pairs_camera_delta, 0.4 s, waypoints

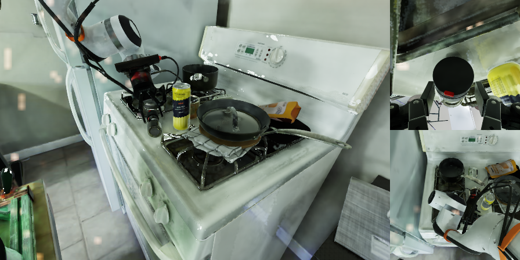R -141 -40 645, 33 93 -14, 94 -31 15, 56. Camera 341, 4 -85 -53

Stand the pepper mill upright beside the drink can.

position x=-3 y=+0 z=+3 rotation rx=-1.5 ry=+0.2 rz=+0.3 grip=-56
